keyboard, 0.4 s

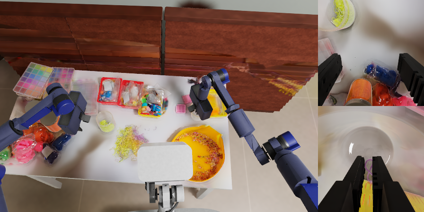R 189 1170 543, 1 100 -1, -35 1 94, 7. L -335 1014 417, 4 100 -1, -18 0 -98, 50. Camera 1216, 0 90 44, 100 0 0

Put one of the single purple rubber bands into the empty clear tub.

R> z14
